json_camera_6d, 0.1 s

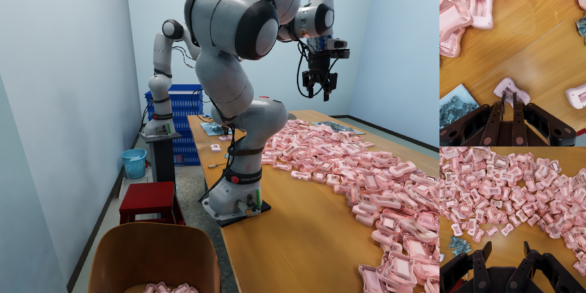R 383 -188 952, 15 89 44, 48 32 -82, 70. L 42 -85 1564, 1 93 36, -33 34 -88, 17. Camera 527, 0 -93 -36
{"right": {"position": [0.383, -0.188, 0.952], "rotation": [0.866, -0.333, 0.372, 0.475, 0.320, -0.820], "gripper": 0.070}, "left": {"position": [0.042, -0.085, 1.564], "rotation": [0.944, 0.112, -0.311, -0.330, 0.340, -0.880], "gripper": 0.017}}

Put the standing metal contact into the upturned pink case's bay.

{"right": {"position": [0.383, -0.188, 0.952], "rotation": [0.866, -0.334, 0.373, 0.475, 0.318, -0.820], "gripper": 0.070}, "left": {"position": [0.044, -0.079, 1.568], "rotation": [0.951, 0.103, -0.291, -0.308, 0.343, -0.887], "gripper": 0.000}}
